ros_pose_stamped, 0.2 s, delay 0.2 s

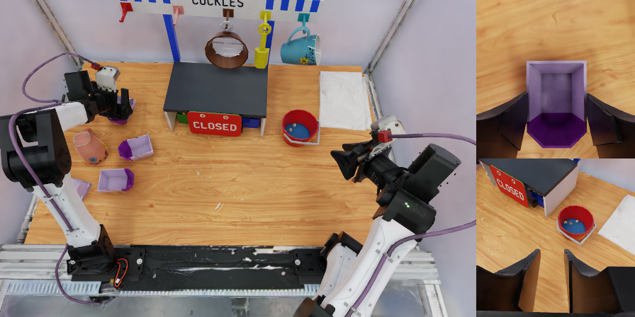R 218 -290 263, 83 51 -23, 52 -85 2, 29. L 500 354 42, 74 -20 -64, -27 -96 0, 70. Camera -112 -39 855, 46 -1 -89, 0 -100 2
right_pose: {position: {x: 0.2178, y: -0.2898, z: 0.2628}, orientation: {x: -0.753, y: -0.219, z: -0.599, w: 0.162}}
right_gripper: {position: 0.0295}
left_pose: {position: {x: 0.4998, y: 0.3542, z: 0.0422}, orientation: {x: 0.899, y: -0.121, z: 0.418, w: 0.057}}
left_gripper: {position: 0.0697}

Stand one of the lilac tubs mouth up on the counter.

right_pose: {position: {x: 0.2178, y: -0.2898, z: 0.2627}, orientation: {x: -0.753, y: -0.219, z: -0.599, w: 0.162}}
right_gripper: {position: 0.0297}
left_pose: {position: {x: 0.4873, y: 0.3505, z: 0.0808}, orientation: {x: 0.911, y: -0.110, z: 0.392, w: 0.061}}
left_gripper: {position: 0.0564}
